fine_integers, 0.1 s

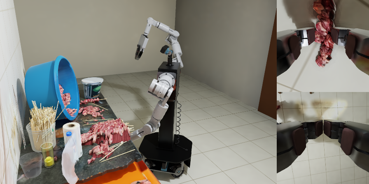R 444 -467 1038, 34 4 -94, 48 -86 14, 17. L 421 371 17, 15 -6 -99, -44 -90 -1, 45. Base. Head -5 62. Camera -288 2174 1640, 24 -91 -34, -97 -26 0
44366,-46691,103756,29380,8003,5400,1691,42105,37082,1682,30231,-6968,2517,4548,0,0,0,-877,10823

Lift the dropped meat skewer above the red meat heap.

44361,-46692,103759,29383,8004,5377,1695,41849,37276,1608,30258,-7034,2463,4534,0,0,3,-876,10820
